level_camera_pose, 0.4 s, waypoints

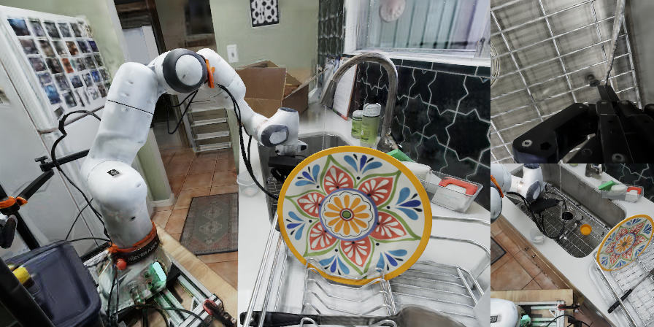R 106 579 903, -8 100 3, -95 -8 30, 3. Camera 697, -5 44 90, 99 12 0
R527645476492600503405492530003

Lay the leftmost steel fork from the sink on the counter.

R525612476493600502403493522000
